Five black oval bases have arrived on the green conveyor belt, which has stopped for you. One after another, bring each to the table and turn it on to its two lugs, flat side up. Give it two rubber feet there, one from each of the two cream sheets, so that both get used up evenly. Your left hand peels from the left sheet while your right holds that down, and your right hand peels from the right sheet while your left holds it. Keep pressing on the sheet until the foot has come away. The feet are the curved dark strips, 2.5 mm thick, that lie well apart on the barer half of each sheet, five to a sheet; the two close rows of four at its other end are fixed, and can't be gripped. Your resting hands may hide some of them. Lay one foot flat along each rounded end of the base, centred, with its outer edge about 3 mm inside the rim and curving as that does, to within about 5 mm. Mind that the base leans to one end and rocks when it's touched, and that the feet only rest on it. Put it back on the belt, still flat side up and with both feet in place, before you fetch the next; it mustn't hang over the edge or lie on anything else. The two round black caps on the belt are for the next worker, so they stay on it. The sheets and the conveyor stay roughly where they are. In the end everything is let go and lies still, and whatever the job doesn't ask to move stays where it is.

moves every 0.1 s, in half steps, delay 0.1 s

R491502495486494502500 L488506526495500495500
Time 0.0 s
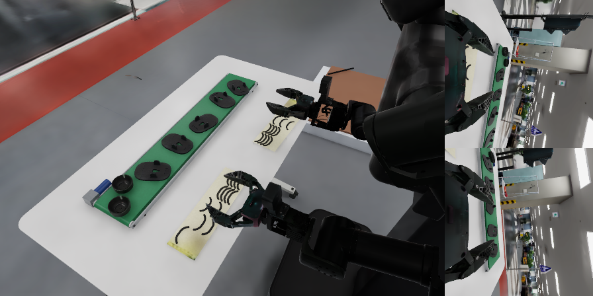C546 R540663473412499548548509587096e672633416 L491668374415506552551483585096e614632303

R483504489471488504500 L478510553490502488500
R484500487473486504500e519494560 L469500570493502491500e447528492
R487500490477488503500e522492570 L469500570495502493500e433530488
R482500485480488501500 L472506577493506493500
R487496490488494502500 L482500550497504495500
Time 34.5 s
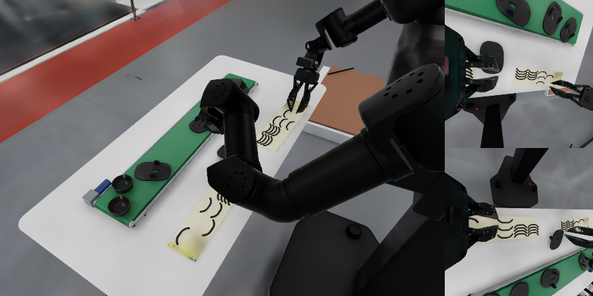C546 R574691482474588460418501557019e658579497 L525682432543585531584476451015e522624336

L542500529506494501500
L542502531508494501485
L547510540512490502485
L566512545512492500490
L542506527506494499500
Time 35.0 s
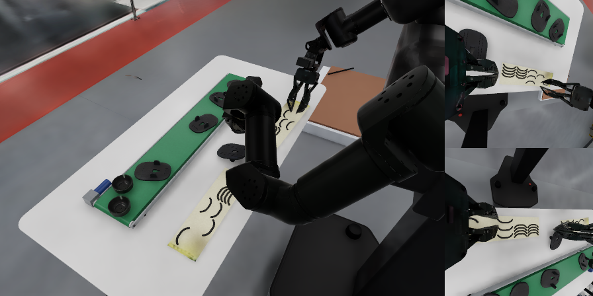C546 R574691482474588460418501557019e657579497 L537684441538583541588483455000e530631338

R495504493 L542504529508494501500
R490508486 L547510540512490504500
R485510479 L568512545512492500500e547526513
R490506486 L544508527506494499500e523512508
R490508486 L540508526506494501500
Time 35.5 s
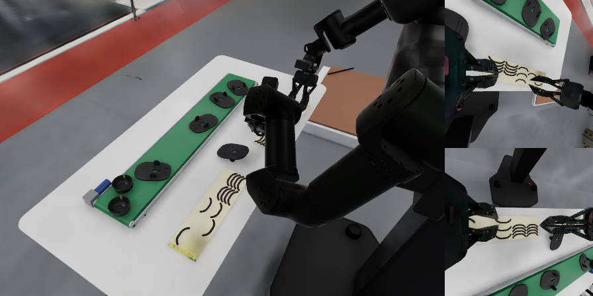C546 R573693480474588460418501557019e656581497 L549687450533580551591488460000e541637341

R488514484 L547512538510490503500
R485514479 L563514540510492500500
R490508486 L545510525508496499500
R491508491 L528518516510494502500
R493512491 L520526515512490504500e529514480
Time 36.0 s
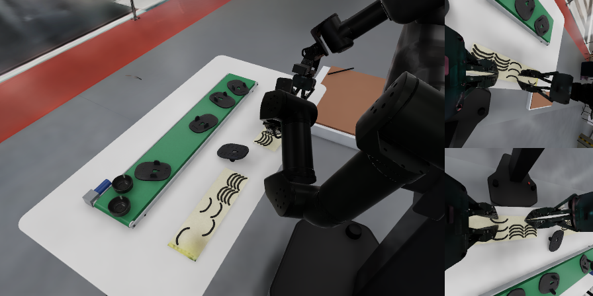C546 R571695477474588460418501557019e654583498 L558689457528577558593492465000e550641342

R493512491 L523528512510490502500e525512480
R497510495 L510526503510490502500
R496510497 L506524499510488502500
R496510499 L503522496510488502500
R496510499 L502518498506494501500e501502482
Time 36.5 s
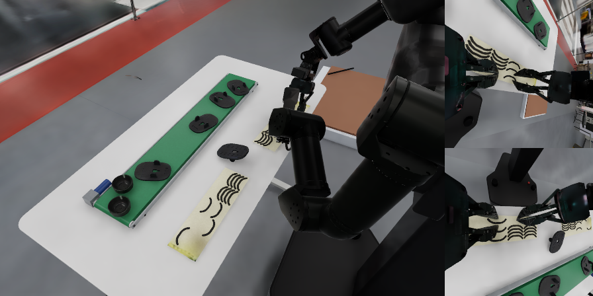C546 R570698475474588460418501557019e653584498 L561695460519571568597499474000e558645336

R498510500 L501518496e483498493
R498512500 L494516499
R498512500 L496514501
R498508500 L496510499
L496504499
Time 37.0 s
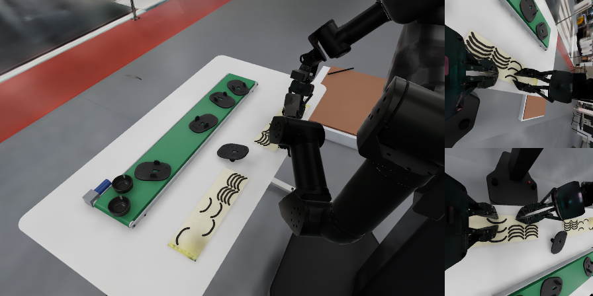C546 R569700475474588460418501557019e652586498 L562699460517569571597500476000e558645334

L496504497
L496504497
L496504497
L496504497
L498504498
L498504498
L498504498
L498504498
L498504498
L498504498
L498504498
R500502500502500500490 L498504498
R502502500502500500490 L498504498
R502504498500500500490 L500504498
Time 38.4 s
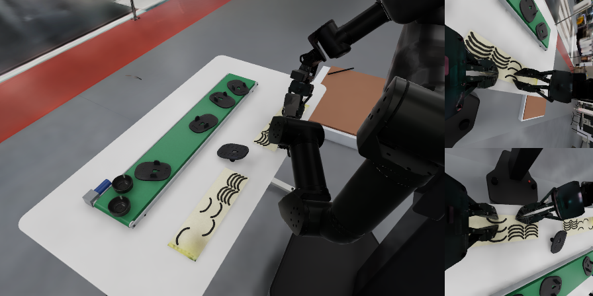C546 R569700475474588461418500557017e652586498 L562699460517569571597500476000e558645334

R502504500500500500494 L500504498e484496500
R502504500500500498491 L500504498e480494501
R504504501500502498494 L500504498
R504500501 L500504498
R504494501 L502504498
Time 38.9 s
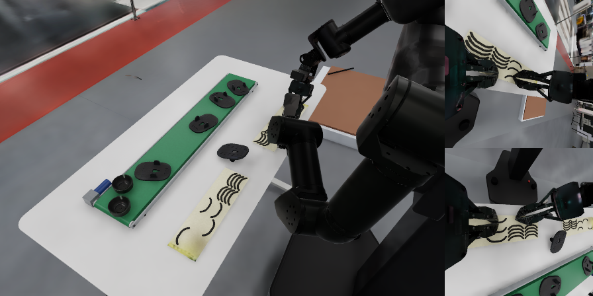C546 R569700475473588461418500557004e652586498 L561699461517569571597500476000e556644334

R504486501 L502504498
R500478500 L502504498e482494501
R494468501 L503504496e478494501
R494460501 L501504496
R493460503 L501504496
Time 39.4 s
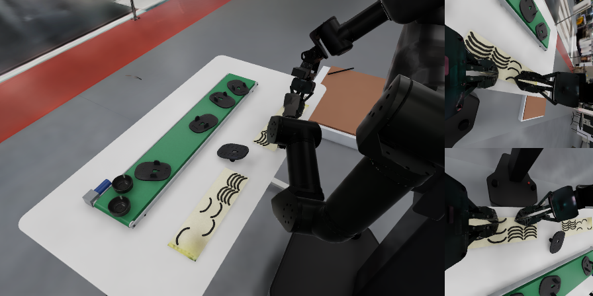C546 R570696475475588461418502557004e654584498 L562699461517568571597500476000e554644334

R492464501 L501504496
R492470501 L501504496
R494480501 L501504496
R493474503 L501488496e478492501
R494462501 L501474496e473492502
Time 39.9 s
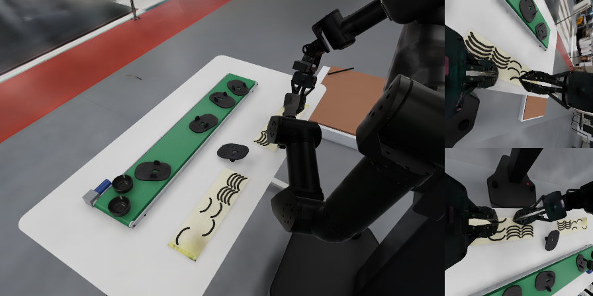C546 R570690475475588461418502557004e656580497 L562699460517569571597500476000e553643334

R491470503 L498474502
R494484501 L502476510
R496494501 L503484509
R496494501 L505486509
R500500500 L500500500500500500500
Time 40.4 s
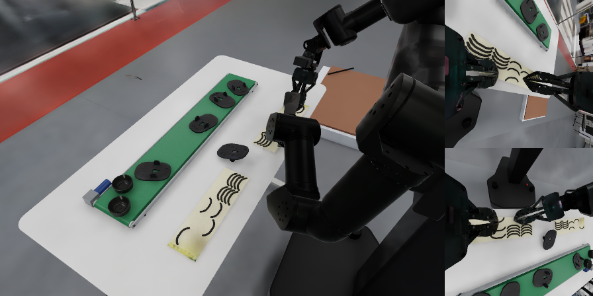C546 R570687475474588461418501557000e657579497 L561697459517570569597500477000e551643334

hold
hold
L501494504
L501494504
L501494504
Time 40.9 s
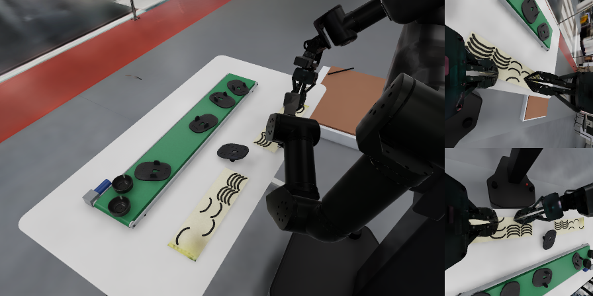C546 R570687475474588461418501557000e657579497 L561698459517571569597500477000e550642333

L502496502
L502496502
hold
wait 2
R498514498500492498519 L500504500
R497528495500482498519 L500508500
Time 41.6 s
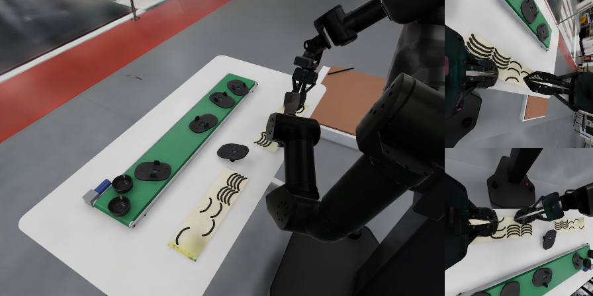C546 R570687475474588461417501556001e657579497 L561697459517570569597500477000e550642334

R497538491498480500516 L498514498
R499542494498480500507 L498516498
R501538496500480500500 L500512498
R498530498500482500500 L501508496
R500522500500490498500 L501508496e486494500
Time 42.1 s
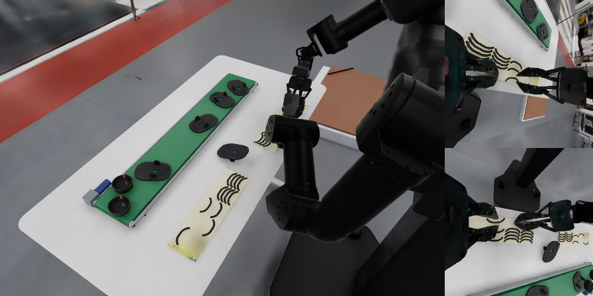C546 R569696473482588457408501540019e651585498 L561699460517570570597500476000e550642333

R500516500 L501508496e484494500
R500512498 L497508495
R500514498 L497508495
R500514500 L501508494
R502514500 L501508494
